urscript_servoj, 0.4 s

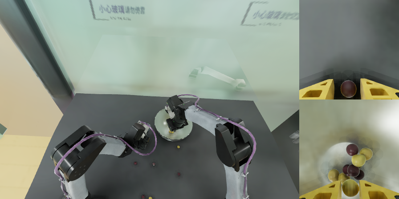R joints 30 122 92 -47 1 6, 396 -92 46, 20 8 -98, 40 -92 1, 12. L joints -37 105 41 17 -6 -7, 343 77 13, 61 -32 -72, -46 -89 0, 21. Camera -74 36 826, 65 2 -76, 5 -100 2
servoj([0.5171, 2.1285, 1.5992, -0.8233, 0.0259, 0.1009]) # right
rq_move(221) # right
servoj([-0.6377, 1.8389, 0.7218, 0.3045, -0.1078, -0.1172]) # left
rq_move(197) # left

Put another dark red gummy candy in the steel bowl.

servoj([0.5562, 2.0732, 1.6221, -0.9511, 0.0378, 0.1661]) # right
rq_move(189) # right
servoj([-0.6321, 1.8086, 0.7264, 0.2250, -0.0896, -0.1066]) # left
rq_move(232) # left
